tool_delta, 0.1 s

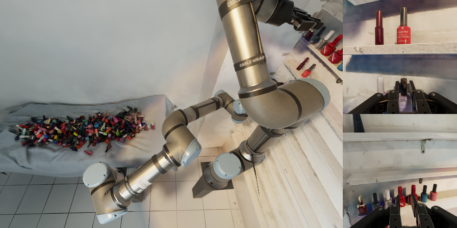R 499 247 548, 97 18 -19, -20 0 -98, 24. L 627 557 549, 94 -10 32, 32 1 -95, 23. Camera 1145, 0 82 57, 100 0 0

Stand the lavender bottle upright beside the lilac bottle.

R500500500500500500499 L506500464500500500540
